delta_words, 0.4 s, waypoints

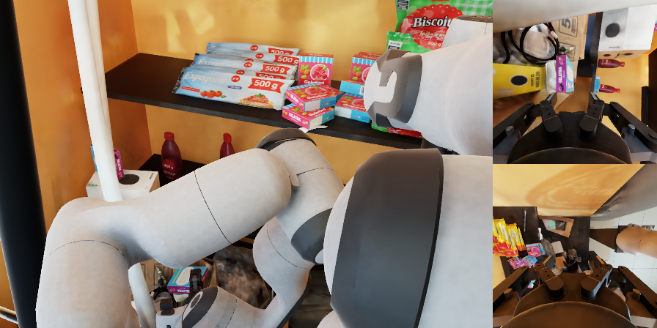R 308 493 590, 0 100 0, -35 0 -94, 85. L -125 917 816, -6 34 94, -8 -94 33, 67. Camera 1264, 0 55 84, 100 0 0

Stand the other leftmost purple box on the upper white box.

L left 1 down 19 near 5 tipaway 6 ccw 2 tipright 4 close 21
